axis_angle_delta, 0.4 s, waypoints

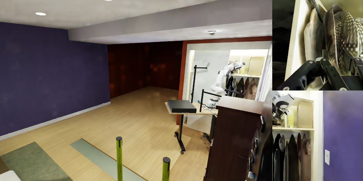R 494 -542 716, 90 -4 -44, 43 -18 89, 33. Camera -2634 1396 1067, 96 5 -26, 5 -100 0

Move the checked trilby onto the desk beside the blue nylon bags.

position: 1.8 -0.8 -0.7; rotation: -0.92 0.02 0.38 4.6
